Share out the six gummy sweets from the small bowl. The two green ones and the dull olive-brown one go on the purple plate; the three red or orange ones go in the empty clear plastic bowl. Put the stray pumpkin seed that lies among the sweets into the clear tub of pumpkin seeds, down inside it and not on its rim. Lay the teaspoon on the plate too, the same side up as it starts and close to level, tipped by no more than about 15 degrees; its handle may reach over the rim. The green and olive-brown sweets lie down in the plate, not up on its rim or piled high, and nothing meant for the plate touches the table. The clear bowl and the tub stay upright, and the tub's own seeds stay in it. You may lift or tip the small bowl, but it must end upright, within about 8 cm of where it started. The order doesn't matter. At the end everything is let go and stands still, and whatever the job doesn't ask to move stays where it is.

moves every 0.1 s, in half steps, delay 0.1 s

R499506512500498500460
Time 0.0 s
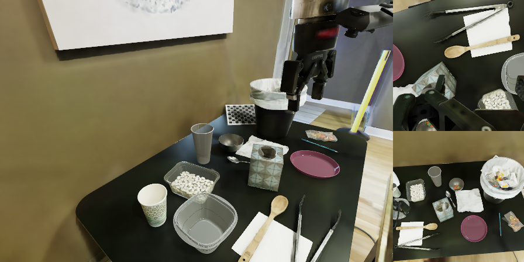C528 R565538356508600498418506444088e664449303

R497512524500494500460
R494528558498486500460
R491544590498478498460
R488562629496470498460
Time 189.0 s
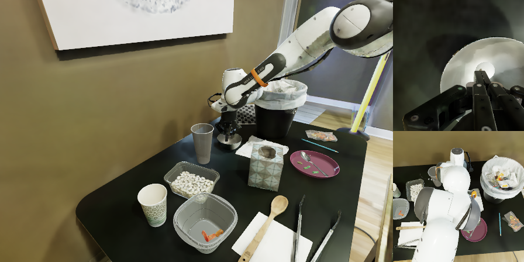C528 R539624470496600501597504476003e612502392

R529440473495502493497
R527462473492502495497
R525474474492504495497
R522478478492504495496
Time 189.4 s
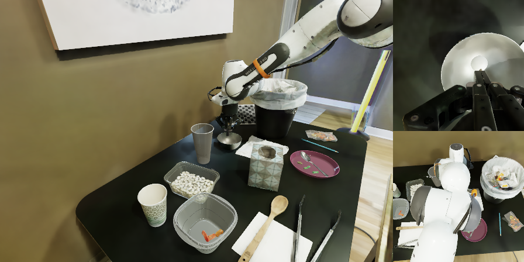C528 R540617469498600501597503476003e614496391

R522476480494504495497
R520474482494504497497
R518474484494504497497
R511480487
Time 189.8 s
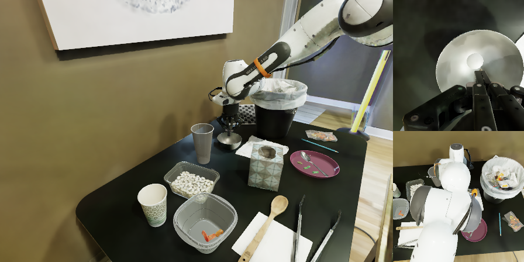C528 R541616468499600500597501476003e614495390

R507488493
R500498496
R498504498
R496506500
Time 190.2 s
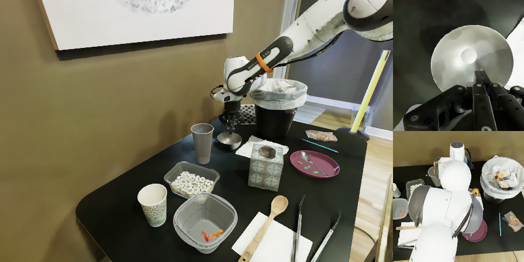C528 R543614466500600498597500475003e615492390

R496506504
R495504506
R495504506
R495504506
R495504506
R495504506
R495504506
R495490506
R495476506
R492438495
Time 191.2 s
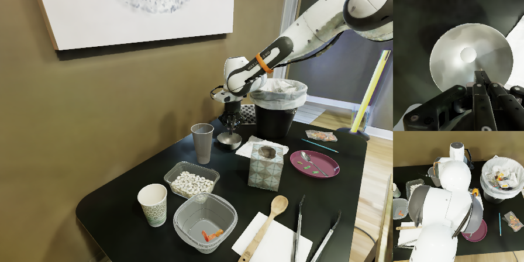C528 R543614466500600498597500475003e615491389

R492400485502502500497
R486370444500506498496
R482352406500512496497
R477376357498516496497
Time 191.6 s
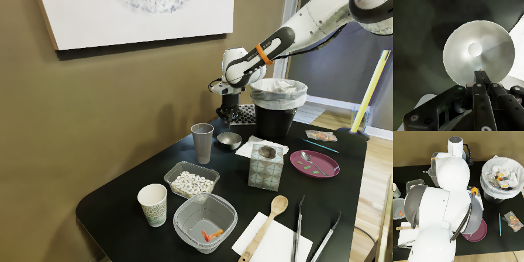C528 R538603465497600499596502473003e616487386

R476406325499518494496
R474448306499520492497
R473474302501522492497
R455490314503524494497
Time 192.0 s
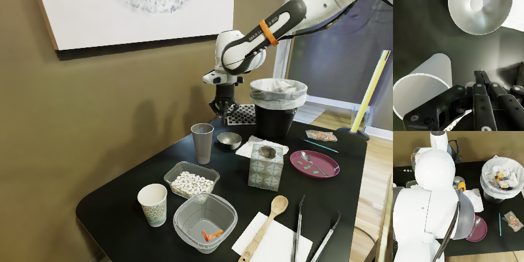C528 R529589442498600497593501464003e615473376

R440494329504526496497
R420498345504526496497
R404502359504526498497
R401528375504524498497
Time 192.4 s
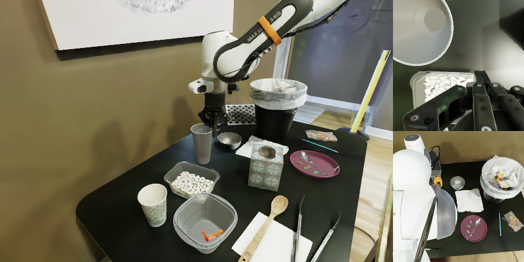C528 R515589412500600497587498452003e609469366

R397554387504522498497
R416598421506518499497
R430634454506514499497
R457644489506508499497
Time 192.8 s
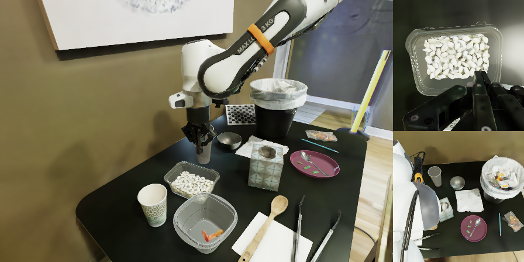C528 R502598393501600497582497443003e601473363

R472638513506504501497
R483610524506502501497
R485582527508500501497
R486556523508498501497
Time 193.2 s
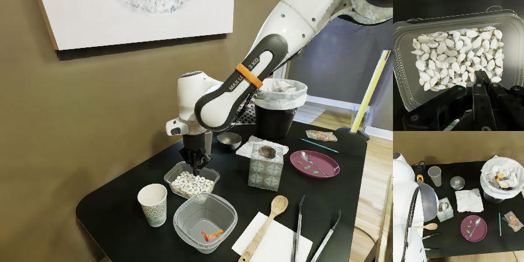C528 R501617392502600496581496441003e594483366

R486540519508498501497
R486528517508498501497
R488522517508498501497
R490518517508498501497
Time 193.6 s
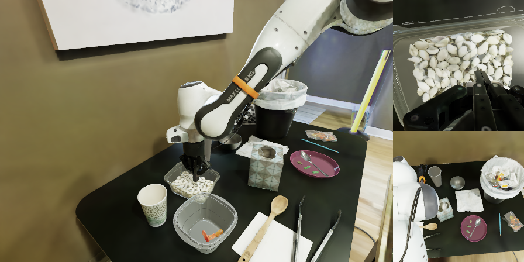C528 R500622393501600496581496441003e592487367

R492516515508498501497
R492514515508498501497
R492512515508498501497
R492508515508498501497
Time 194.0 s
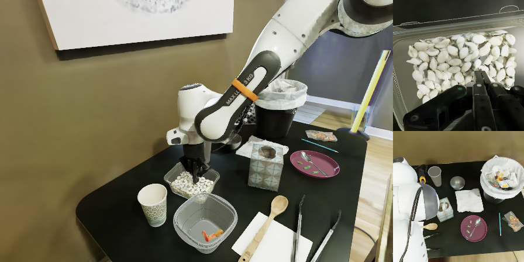C528 R500623393501600495580496441003e591488367

R492506515508496501497
R492504515508496501497
R492504515508496501497
R495506512506498501497
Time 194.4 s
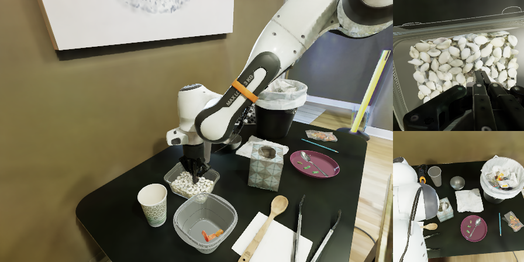C528 R500624394501600497581497441003e591488367

R497504508
R498504504
hold
hold
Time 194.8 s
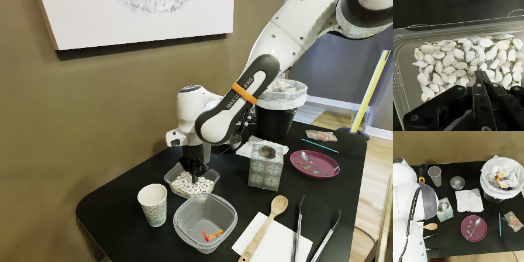C528 R499624395501600499581499442003e590489367

hold
hold
hold
R502498498500500500519
R502498498500500500519
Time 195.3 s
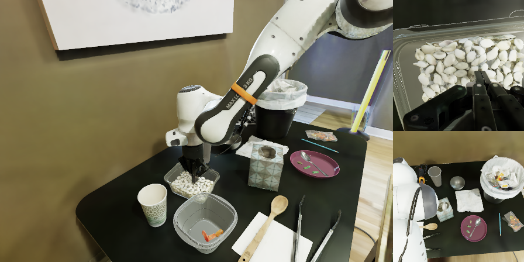C528 R499624395501600499581499442004e590489367

R502498498500500500517
R502498498500500500508
hold
hold
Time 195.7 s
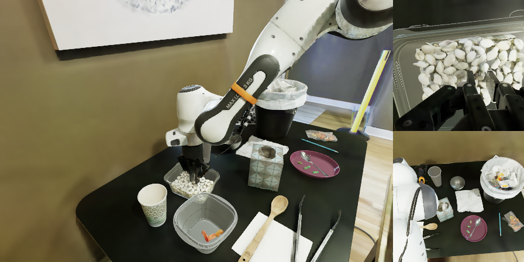C528 R499624395501600499581499442022e590489367

hold
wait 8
R502488498
R502478498
R502444498
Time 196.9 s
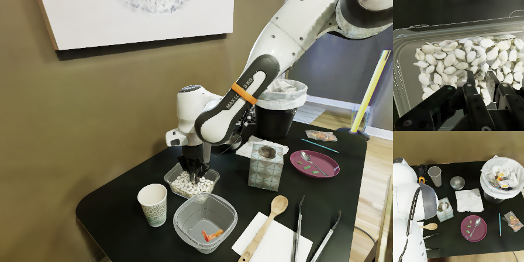C528 R499624395501600499581499442022e590489367

R504412498
R507378495
R513354493
R519360490494502495500
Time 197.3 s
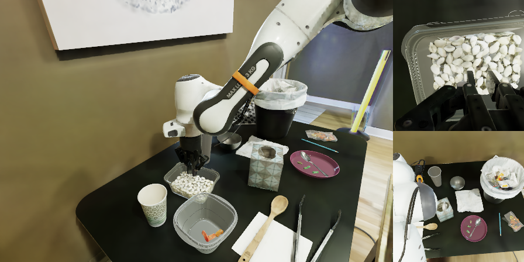C528 R496614396499600501582502442022e593484365

R521376488494502495500
R524412486492500495500
R522442486492498495500
R520472486492498495500
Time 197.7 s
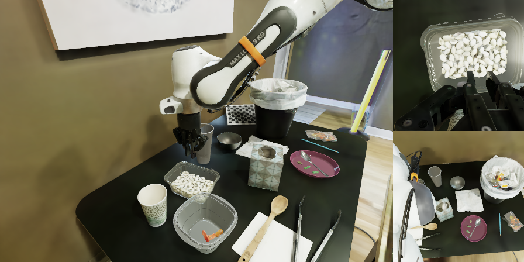C528 R497596397499600503581502441022e598475361

R517488488492498495500
R515496488490498497500
R513496487490498497500
R511494489492498497500
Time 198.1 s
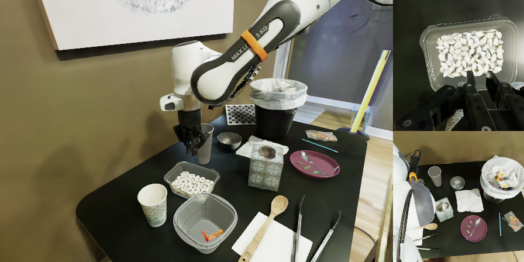C528 R498594396500600503580502441022e599473361

R509494489492498497500
R509494491492496497500
R507494495
R502496498
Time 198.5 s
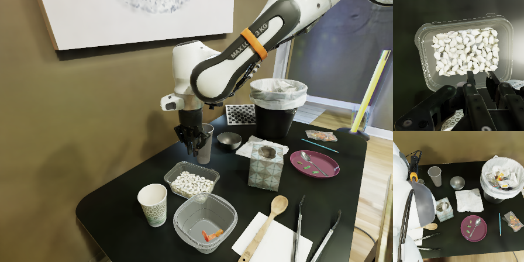C528 R499594395501600500581499441022e599473361

hold
hold
hold
hold
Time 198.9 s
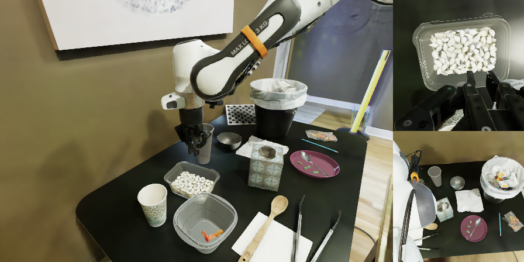C528 R499593395501600499581498442022e600473361

hold
hold
hold
hold
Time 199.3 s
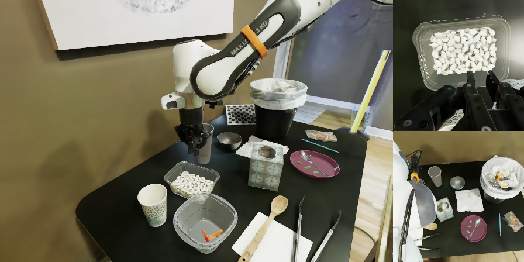C528 R499593395501600499581498442022e600473361

hold
hold
hold
hold
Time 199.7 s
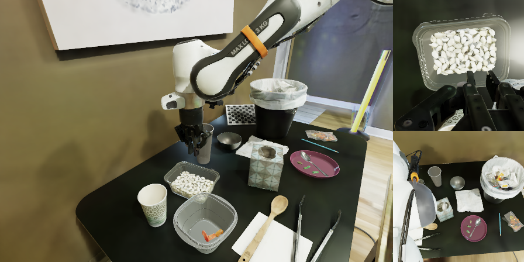C528 R499593395501600499581498442022e600473361

hold
hold
hold
hold
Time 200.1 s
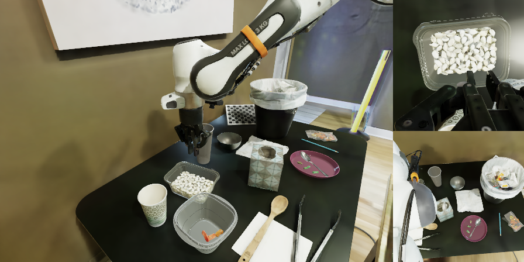C528 R499593395501600499581498442022e600473361

done
